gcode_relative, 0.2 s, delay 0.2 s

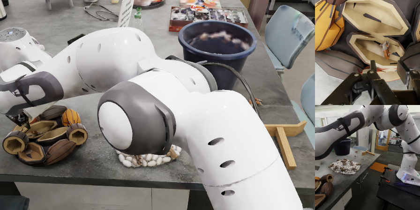R 537 597 77, 14 16 -98, -83 55 -3, 40. Camera -124 199 717, 76 -1 -65, 0 -100 1

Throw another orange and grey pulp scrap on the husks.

G91 G1 X0.1 Y0.0 Z1.7 A0.0 B0.0 C0.0 S40.7
